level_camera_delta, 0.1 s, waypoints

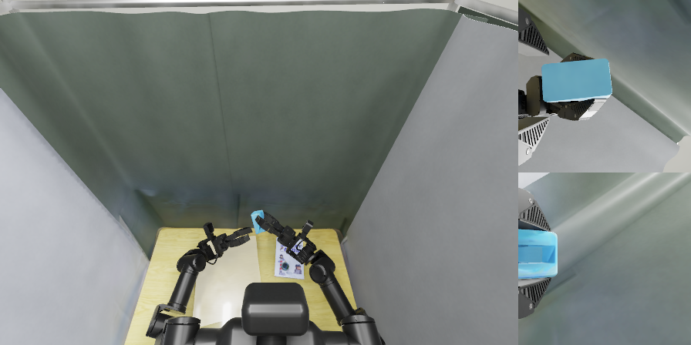R -8 879 567, -80 -26 54, 31 59 75, 54. L -56 945 518, 92 -37 13, -11 -58 -81, 72. Camera 1174, -1 72 69, 100 1 0

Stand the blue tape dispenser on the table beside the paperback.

R500500500500500500482 L499501499500500501499
